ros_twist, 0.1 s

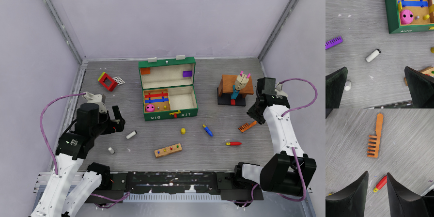R 247 -384 152, 31 -39 -86, -77 -64 1, 28. L 204 242 217, 76 -17 -63, -2 -97 24, 87. Camera -159 17 955, 50 2 -87, 0 -100 -2

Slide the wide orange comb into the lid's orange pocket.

right_twist: {linear: {x: 0.061, y: -0.092, z: -0.165}, angular: {x: 0.09, y: 0.09, z: -0.22}}
right_gripper: {position: 0.028}
left_twist: {linear: {x: 0.000, y: 0.000, z: 0.000}, angular: {x: 0.00, y: 0.00, z: 0.00}}
left_gripper: {position: 0.087}
